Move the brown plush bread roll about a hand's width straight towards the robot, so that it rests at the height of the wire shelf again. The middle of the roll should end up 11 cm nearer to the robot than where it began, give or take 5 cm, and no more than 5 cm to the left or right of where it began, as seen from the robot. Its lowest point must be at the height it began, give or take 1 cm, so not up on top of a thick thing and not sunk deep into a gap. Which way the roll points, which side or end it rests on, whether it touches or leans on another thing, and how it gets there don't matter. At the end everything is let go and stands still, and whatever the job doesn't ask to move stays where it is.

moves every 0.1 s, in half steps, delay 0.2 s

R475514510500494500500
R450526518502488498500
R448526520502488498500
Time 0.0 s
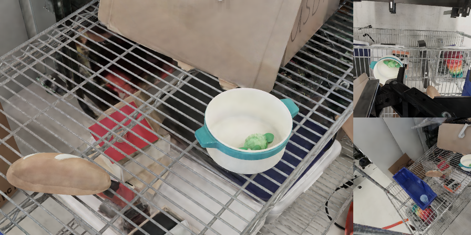C546 R544562335492600495442492419088e626461253

R432534527502486498500
R423540532502482498500
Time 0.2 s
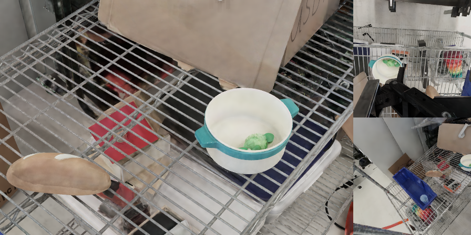C546 R541563336493600496444492418088e624460255

R417542537502480500500
R411546539502480500500
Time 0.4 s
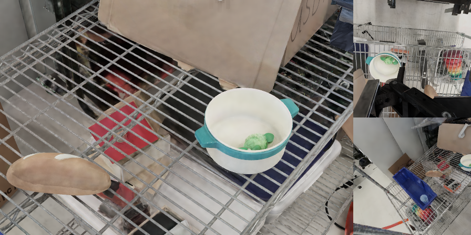C546 R536566337494600496446493416088e619460258

R407548539502480500500
R407548537500480500500
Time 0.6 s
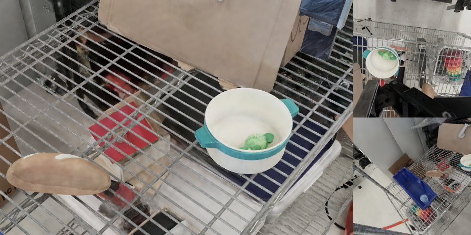C546 R531569339495600497450494413088e614461262

R407550537500480500500
R405550538500480500500
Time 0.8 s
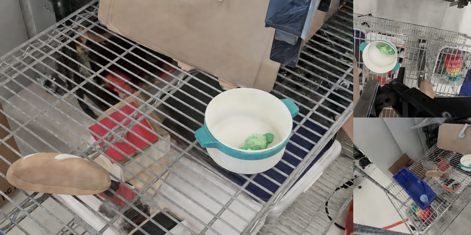C546 R525573342496600497454496411088e608462266

R407550537500480502500
R407552537500480502500
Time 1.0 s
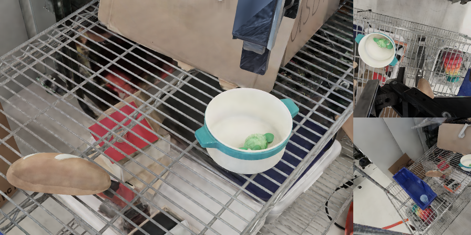C546 R519576344497600497459496409088e603464270

R407554537500478502500
R409554537500480502500
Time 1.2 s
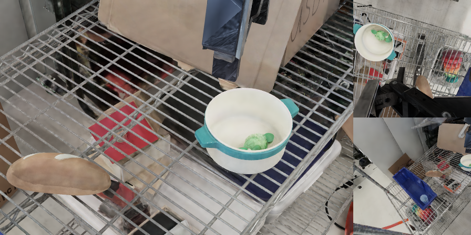C546 R514580346497600497463497407088e597466274

R407556537502480502500
R407556537502480502500
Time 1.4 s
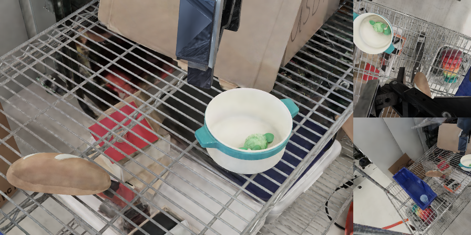C546 R508584348498600498467497405088e592469277

R409556535502480500500
R411558535502478500500
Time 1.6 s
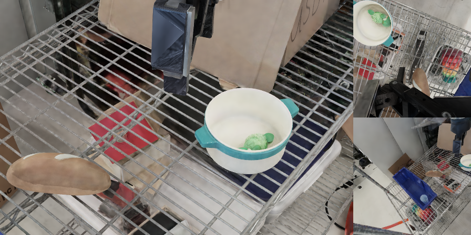C546 R504587350498600498471497404088e588472280

R413562537502478500500
R417562537502478500500
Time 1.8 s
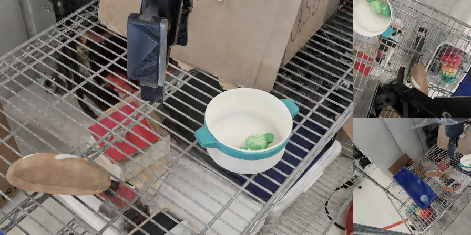C546 R496592352498600498476498403088e582476284

R419564540504478498500
R419566540504478498500
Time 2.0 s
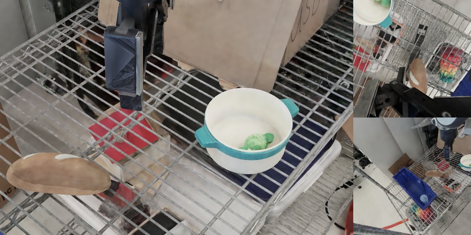C546 R491596353498600498481498402088e577481286

R421566538504478496500
R423568538504478496500
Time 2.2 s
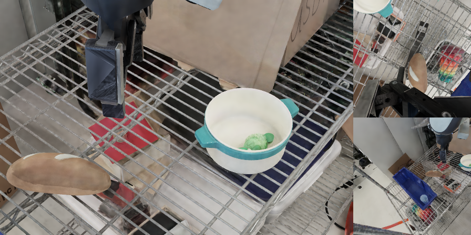C546 R485601356498600498485498401088e573486289

R427570536504478496500
R433566535502478496500
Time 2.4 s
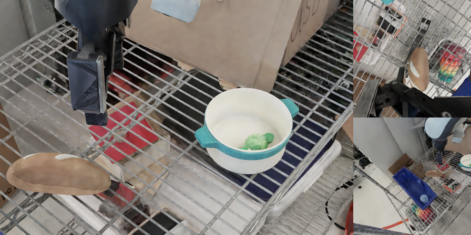C546 R480606357498600499490499401088e568491292

R452550528502482496500
R460542525502488496500
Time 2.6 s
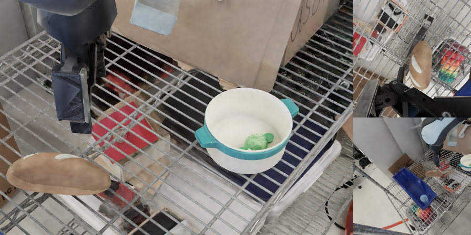C546 R475611359498600500494500400088e565497294

R466536521502492496500
R470532518500494496500
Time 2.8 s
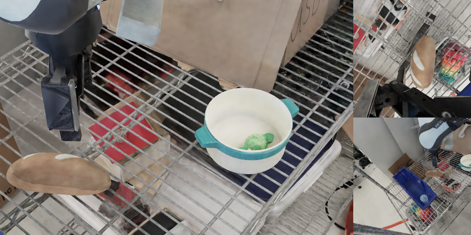C546 R472615361498600500497500400088e562502295

R475528514500494496500
R479526512500496496500
